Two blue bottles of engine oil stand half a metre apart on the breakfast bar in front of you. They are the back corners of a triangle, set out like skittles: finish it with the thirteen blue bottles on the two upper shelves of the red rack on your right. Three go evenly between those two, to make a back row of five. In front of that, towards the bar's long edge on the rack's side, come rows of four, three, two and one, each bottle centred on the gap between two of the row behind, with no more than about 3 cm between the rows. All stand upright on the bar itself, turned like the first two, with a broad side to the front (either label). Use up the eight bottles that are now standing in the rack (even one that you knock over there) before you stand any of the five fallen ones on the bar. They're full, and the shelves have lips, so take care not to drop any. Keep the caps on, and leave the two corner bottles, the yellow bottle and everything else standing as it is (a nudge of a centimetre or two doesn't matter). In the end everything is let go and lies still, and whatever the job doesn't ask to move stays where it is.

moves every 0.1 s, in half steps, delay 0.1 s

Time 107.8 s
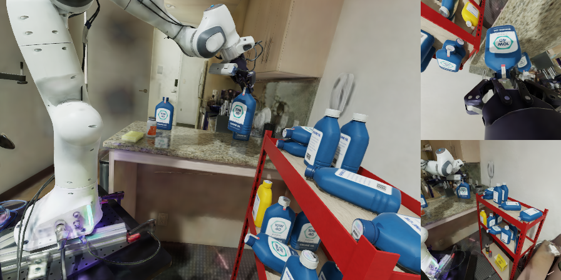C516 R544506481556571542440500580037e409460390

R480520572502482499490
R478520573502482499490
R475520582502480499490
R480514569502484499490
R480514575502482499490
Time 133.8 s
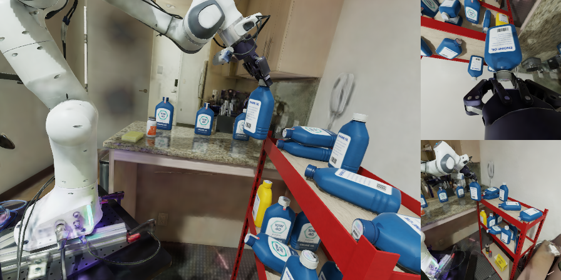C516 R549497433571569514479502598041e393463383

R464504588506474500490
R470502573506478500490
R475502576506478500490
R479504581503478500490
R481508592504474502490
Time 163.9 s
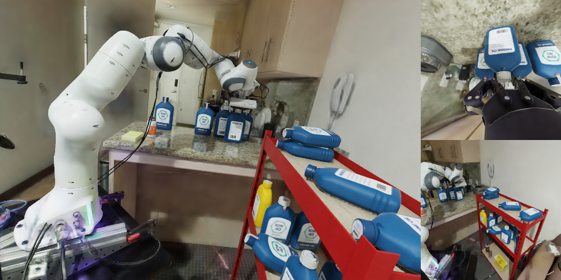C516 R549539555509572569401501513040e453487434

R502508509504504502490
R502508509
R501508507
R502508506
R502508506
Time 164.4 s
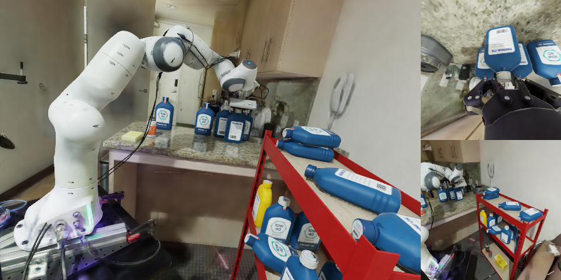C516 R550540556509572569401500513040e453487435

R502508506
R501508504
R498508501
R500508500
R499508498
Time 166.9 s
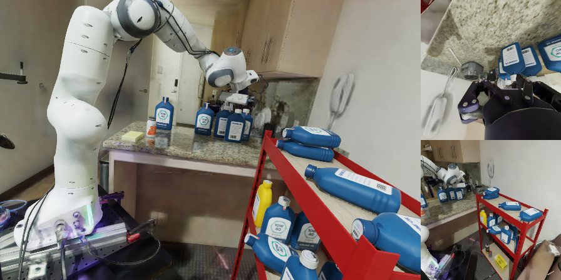C516 R552532518541570558419500559073e433467415

R469522392494534502500
R469524390495536504500
R470524387495538504500
R470522397497534505500
R471522394497536505500
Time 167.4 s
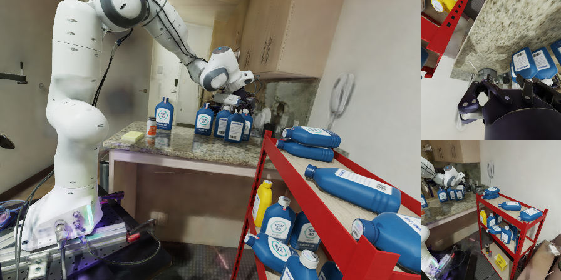C516 R551535502553572545435500576073e427464408

R471522388498538504500
R476522394497536503500
R477522389498536504500
R475524387498538504500
R476522397498536504500
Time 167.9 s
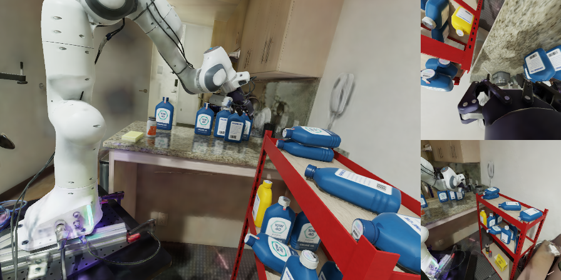C516 R551537488561572533452500588073e423462401

R475524393497538503500
R475524387495540504500
R476524392495538504500
R477524386494540502500
R479524382494542502500
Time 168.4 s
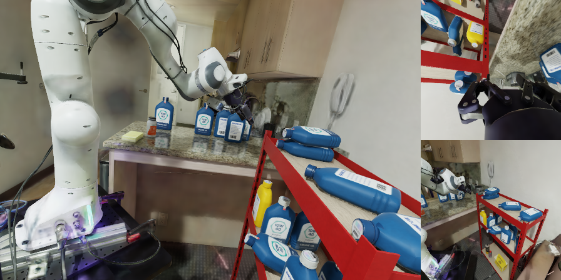C516 R550540472566572521473497596073e418461397

R478524387493540501500
R480526383493540501500
R480526381493542498500
R481526385493540498500
R483526384493542498500
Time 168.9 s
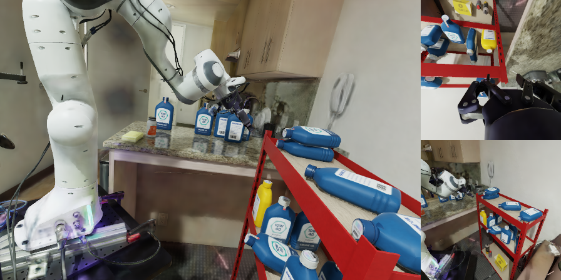C516 R550544454569572504498497600073e413461395

R481528382492542496500
R483526386492540496500
R483530384492540494500
R483532381491540492500
R484532382491540492500
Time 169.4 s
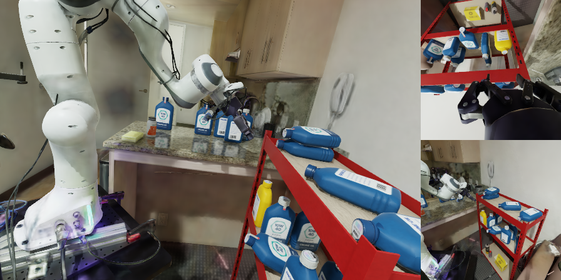C516 R550549438569571487521497598073e411460394

R487534383491540489500
R488536384490540488500
R490538383488538486500
R494548387486536483500
R499554393483534480500
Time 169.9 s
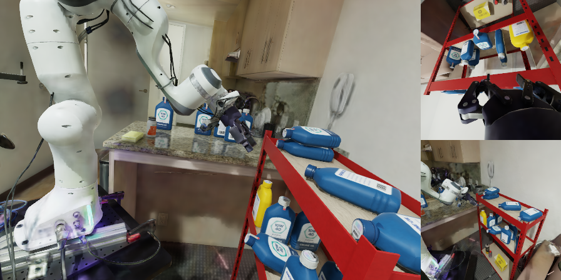C516 R549555422568567472540498592073e412460395

R502560397482532479500
R502548422486524483500
R508548425486520483500
R514548423483520480500
R517554415481520477500
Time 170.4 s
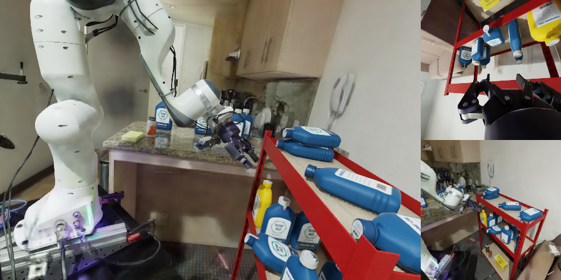C516 R550565408569558457554499584073e418461397

R514546430483516483500
R519546429483514483500
R526542426483514483500
R534542416482516479500
R531534432486512483500
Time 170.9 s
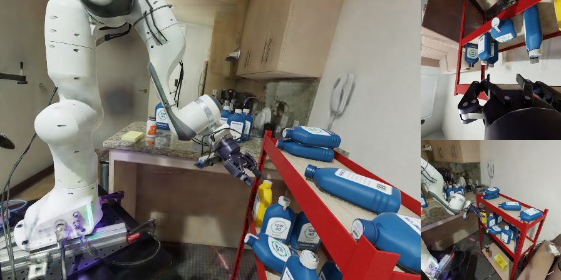C516 R552575396569548445562500578073e428463398

R538536431486512483500
R545536426484512484500
R548538415483512483500
R541532428486510486500
R546534427487510488500
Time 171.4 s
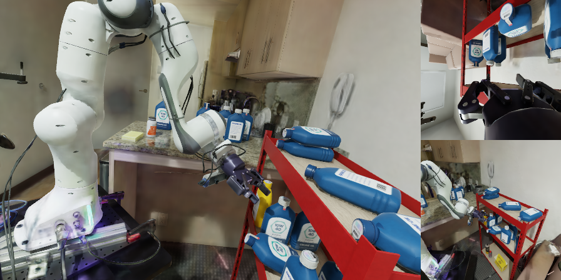C516 R556583385567539437569500573073e440467400

R549532425487510488500
R552530419486510486500
R547524429487508488500
R542522435488506489500
R540518445488504489500
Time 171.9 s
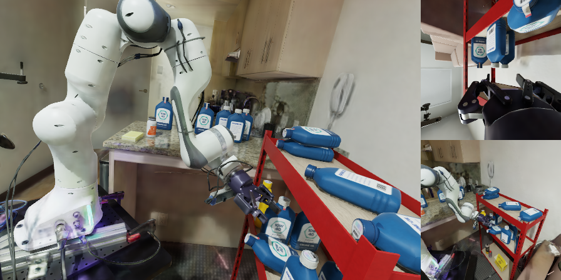C516 R562590373564533431574500568073e452473400

R538512449489504491500
R534508453489504491500
R530504459491502492500
R526500462491502492500
R521498466491500492500
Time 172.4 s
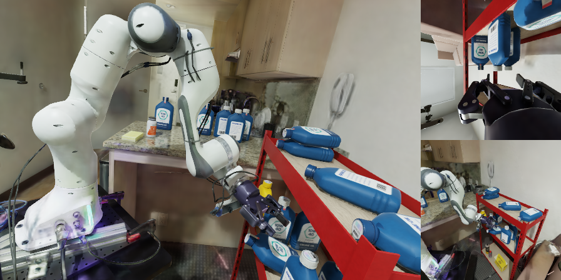C516 R567594366562530427576500565073e459478399

R520496468489500493500e520516483
R518496469489500493500e520514480
R518498469492500494500
R516496476492500494500
R514492483493498495500
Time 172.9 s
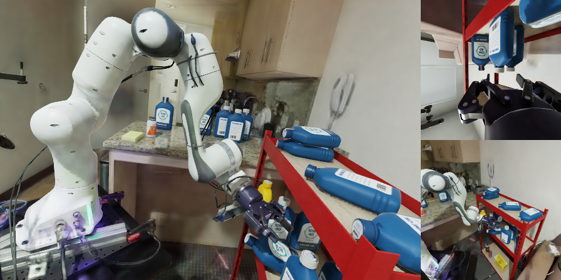C516 R569596363561528426577500564073e462479398

R511490488493498495500
R509488489493498495500
R509488489493498495500
R508488488493498495500
R507490489493498495500
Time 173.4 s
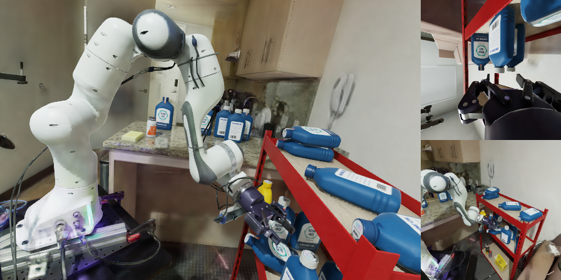C516 R570595362562527426577500564073e463480397

R504494492
hold
hold
hold
hold
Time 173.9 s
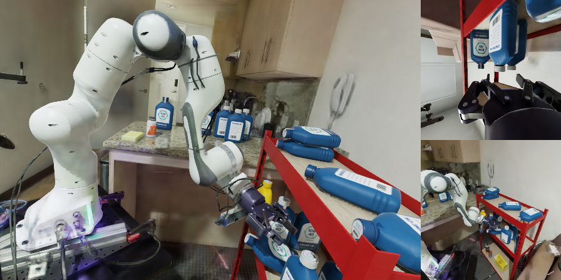C516 R570595361562524426577500564073e463481397

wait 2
R514502483497504497500
R527506464493506495500
R528508465493506495500
R532516460495504497500
R533518462
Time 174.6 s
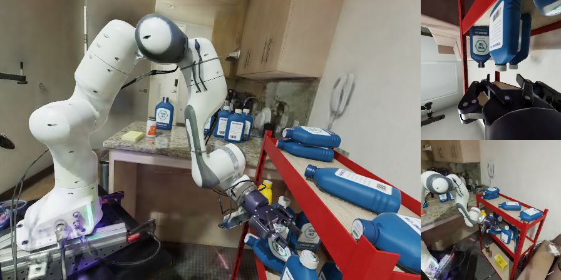C516 R573595358561521424578500563073e465483396

R531516463499502498500
R524512472
R522510476e516516481
R519510482e514514480
R519510482
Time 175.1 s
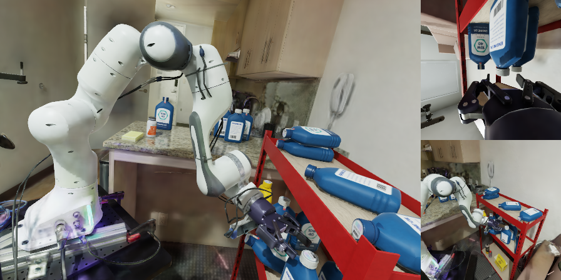C516 R577597352561519423579500562073e469486394

R516510481
R514508488
R514510491
R514510491
R514510491
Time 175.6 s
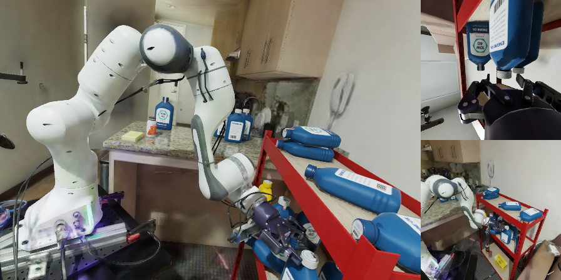C516 R579597349561519423579499562073e470488392

R510508494e507508481
R507508496e504506483
R506506498
R503502497
R503502500497500503460
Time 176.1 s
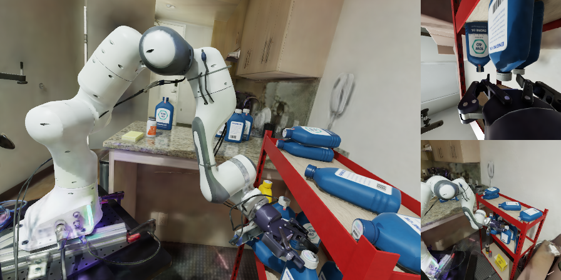C516 R580598348561519423579498562073e471489390

R503502500497500503460
R503502500497500503460
R502500499497500503460
R499500498498500501460
R499498498500500500460
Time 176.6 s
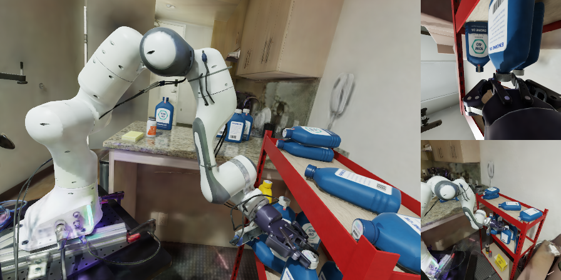C516 R581599348561519423579500562041e471489390

R499500498500500500460
R499500498500500500460
R499500498500500500460
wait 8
R494482500
R489466499
R486440499
R484414500
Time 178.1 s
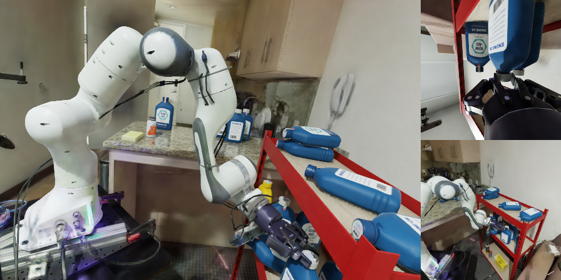C516 R581598348561519423579500562040e470488390

R473394502
R463378505
R438386510503502500490
R418400514504502502490
R404414516508502504490
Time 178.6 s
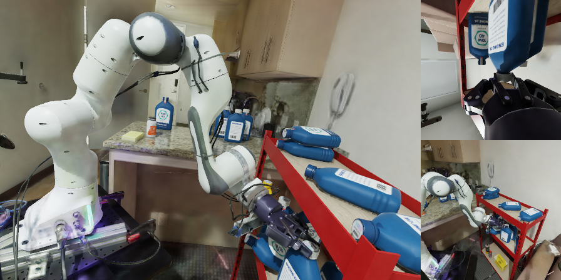C516 R576588348560521423579501562040e463481390

R396420517511502507490
R401420519516502510490
R406414519519504510490
R423410521522504513490
R437408522523504512490
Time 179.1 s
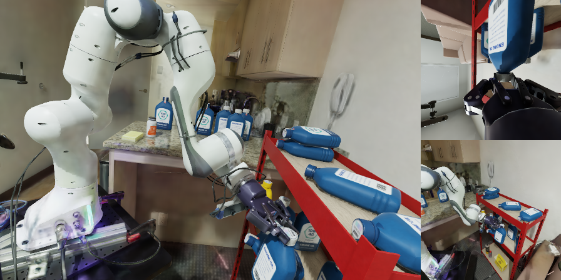C516 R562584350557532424579502561040e451472390

R451412523523502512490
R463416524523502512490
R468420524527502514490
R471422525529502515490
R471418527533502517490
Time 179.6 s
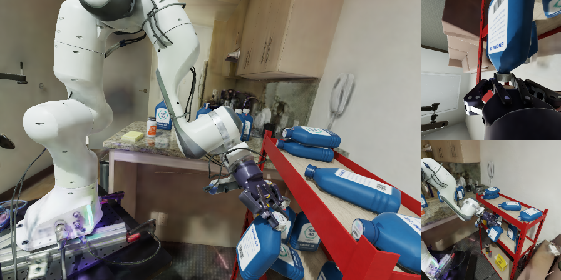C516 R555577353550549429581503559040e437465391

R471414527537504519490
R471410530540504519490
R473408533541502518490
R474408535540500516490
R476408536541500515490
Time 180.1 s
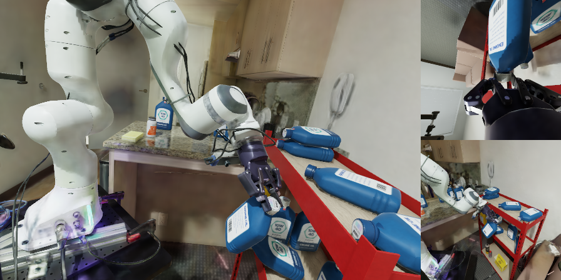C516 R550569356536572441583504556040e426462392

R478410537541500515490
R480410538541502515490
R483408538541502518490
R485408541541502518490
R496420532529500510490
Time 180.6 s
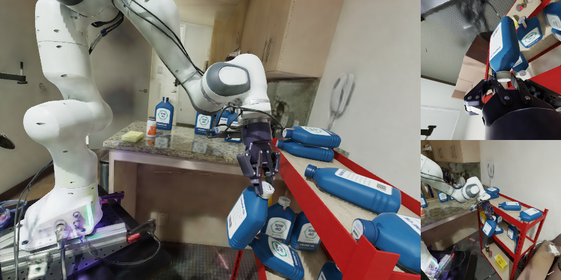C516 R544561361522589460584504554040e418461392

R506434526518500503490
R510448521510500497490
R510458518508500494490
R511460517508502494490
R512458514506502492490
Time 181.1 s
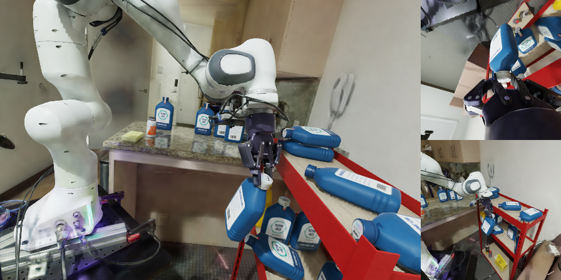C516 R542557363517593468584504555040e416461392

R510460512505500493490
R505468509
R501482504
R497496500
R499504498
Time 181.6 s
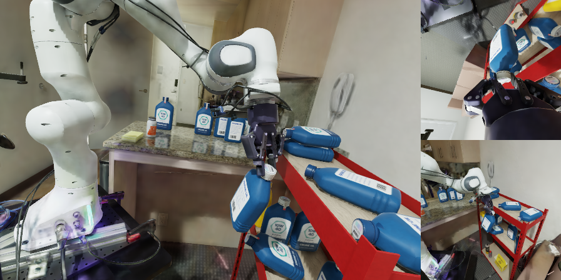C516 R544551364520593470584500555040e415461392

R499508498
R500508500
R500508500
R500508500
R500508500
R503506500
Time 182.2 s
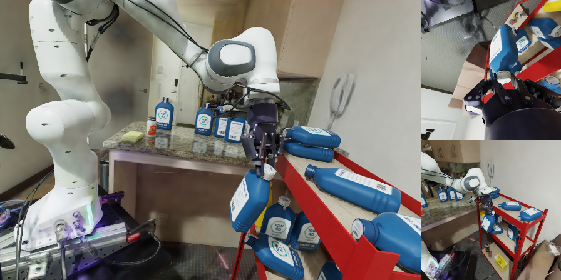C516 R543552364519593470584500555040e414461392

R503502500
hold
R504498499
R504498499
R500492528496492495490
R495484556491482492490
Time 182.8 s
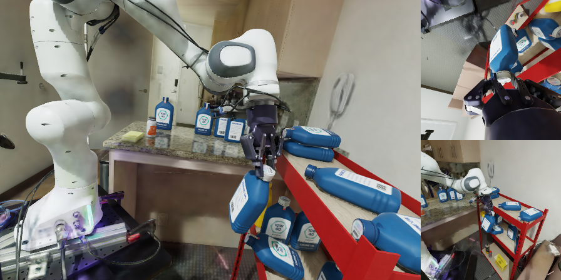C516 R543552364519594470584500555040e414461392

R494486555491482492490
R484480568487478490490
R477476572485476489490
R473470580483474486490
R475476560487480488490
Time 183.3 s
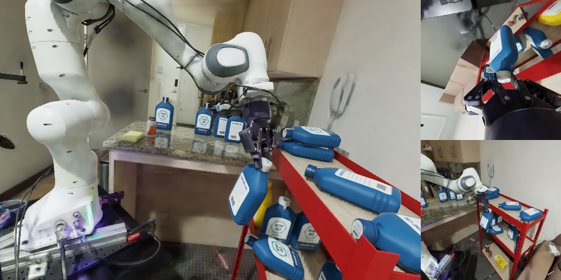C516 R544551376526591469575501566040e411460393

R473474564488480486490
R475474566490478485490
R475472576489474483490
R478476563491480486490
R476474568491478486490
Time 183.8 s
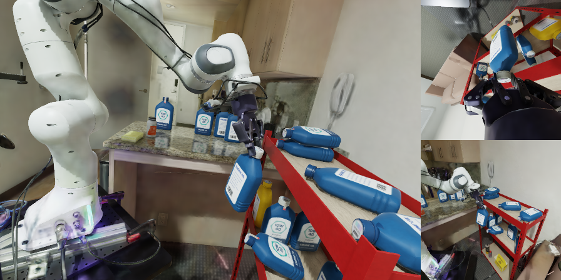C516 R541547393538587469563500578040e402461394

R478472571491476486490
R479470581490472485490
R480474566491476486490
R479472568492474488490
R480472569494472490490
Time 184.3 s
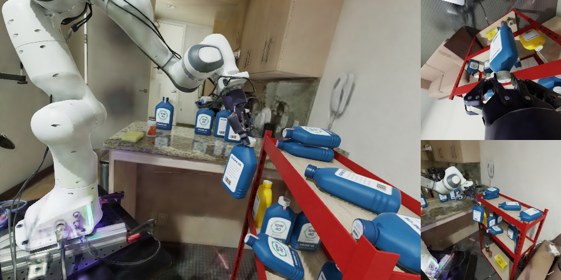C516 R539544406546584473552499586040e397461394

R481470579494468490490
R483472564492474491490
R483472570495474491490
R483472572495472491490
R483470582496468493490
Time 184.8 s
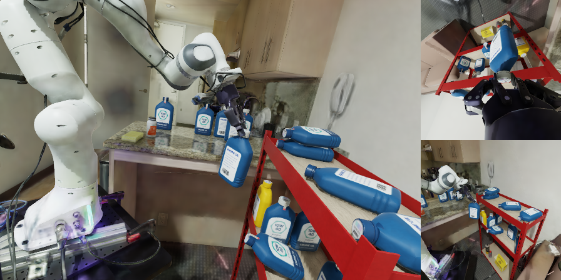C516 R536541420553582479537499593040e393462393

R484474568498472494490
R483474572499472496490
R484472577499470498490
R483470585500468500490
R487470571500474500490
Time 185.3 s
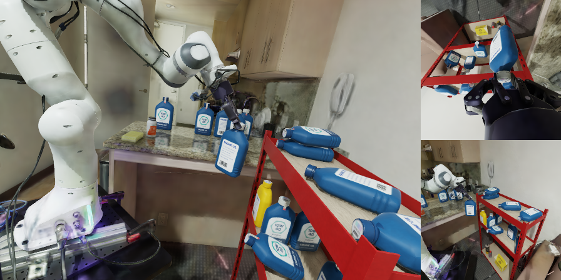C516 R533538435557581488520501598040e392462391

R491466576501472502490
R493466579501470504490
R494464589501468507490
R498470569502476506490
R500474574501476510490
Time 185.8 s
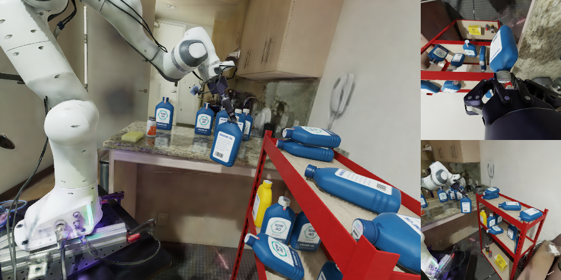C516 R529534450556583499501500600040e393462389

R499478577499474511490
R497478589496470514490e544492518
R501480575496476511490e540494519
R502480580498478510490
R499480585496478508490
